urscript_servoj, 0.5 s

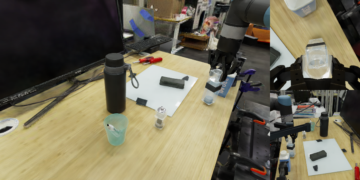R joints -218 -105 137 -122 -90 85, 338 -95 149, 0 0 -100, -84 55 0, 44. Camera 303 581 450, 45 -70 -56, -83 -56 4
servoj([-3.8090, -1.8322, 2.3899, -2.1322, -1.5699, 1.4853])
rq_move(124)

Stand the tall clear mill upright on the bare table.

servoj([-3.8096, -1.8264, 2.4013, -2.1461, -1.5701, 1.4857])
rq_move(245)
